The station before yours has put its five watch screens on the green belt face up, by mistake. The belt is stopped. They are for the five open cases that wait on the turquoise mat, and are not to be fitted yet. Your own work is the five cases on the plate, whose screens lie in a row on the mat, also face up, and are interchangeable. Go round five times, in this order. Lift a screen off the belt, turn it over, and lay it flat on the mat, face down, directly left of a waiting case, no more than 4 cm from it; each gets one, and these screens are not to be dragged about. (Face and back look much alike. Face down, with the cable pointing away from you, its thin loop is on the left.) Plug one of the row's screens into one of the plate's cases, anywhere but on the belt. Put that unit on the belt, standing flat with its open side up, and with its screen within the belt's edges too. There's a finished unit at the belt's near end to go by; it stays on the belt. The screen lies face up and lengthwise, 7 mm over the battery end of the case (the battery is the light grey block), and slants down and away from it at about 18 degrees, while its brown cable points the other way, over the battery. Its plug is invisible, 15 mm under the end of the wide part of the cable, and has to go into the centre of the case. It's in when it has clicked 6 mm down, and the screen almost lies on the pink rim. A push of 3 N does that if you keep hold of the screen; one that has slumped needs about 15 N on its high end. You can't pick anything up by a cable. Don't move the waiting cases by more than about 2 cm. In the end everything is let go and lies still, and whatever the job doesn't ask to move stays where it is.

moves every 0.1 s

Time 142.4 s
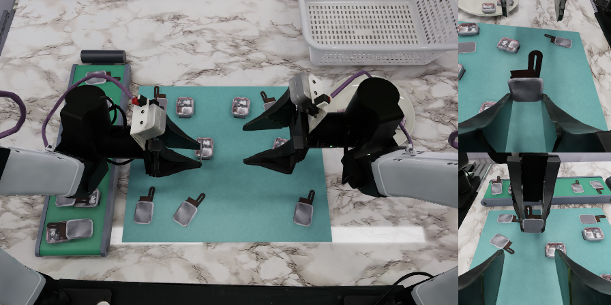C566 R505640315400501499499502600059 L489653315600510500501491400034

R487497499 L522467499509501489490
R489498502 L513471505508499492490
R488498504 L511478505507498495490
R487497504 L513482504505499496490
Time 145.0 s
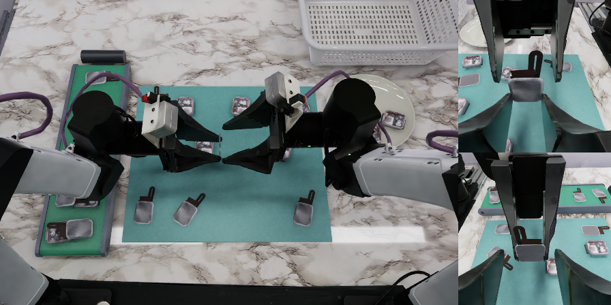C566 R497639316400500500500502600059 L496645315600501500500499400034

R493501501
R495502501
R498503501
R500503500
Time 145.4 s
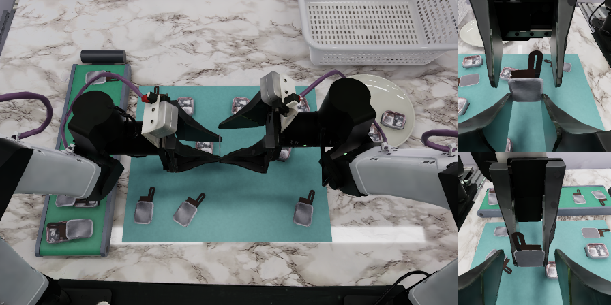C566 R495639316400500500500501600059 L496645315600501500500499400034

R500503500
R500502500
R500502500
R500502499
R500502499
hold
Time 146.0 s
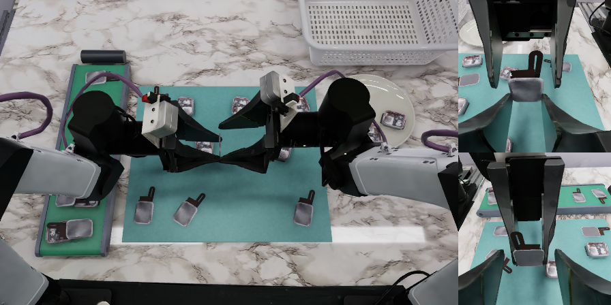C566 R495639316400501500500502600059 L496645315600501500500498400034

hold
hold
hold
hold
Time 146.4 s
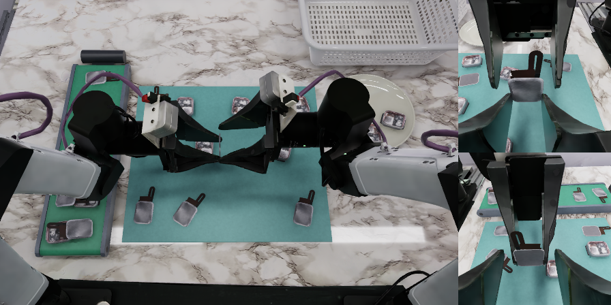C566 R495640316400501500500503600059 L496645315600501500500498400034

R500500500500500500466
R500500500500500500466
R500500500500500500475
R500500500500500500491
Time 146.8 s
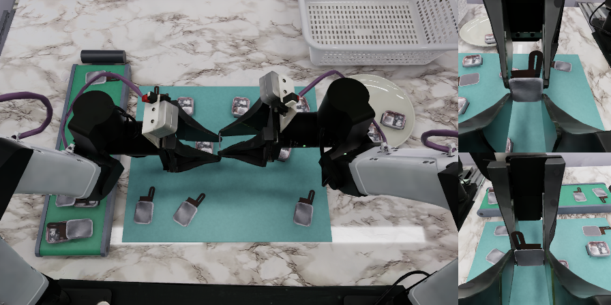C566 R495640316400501500500503600034 L496645315600501500500498400034

R500500500500500500491
R500500500500500500491
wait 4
L500500500500500500519
L500500500500500500519
L500500500500500500516
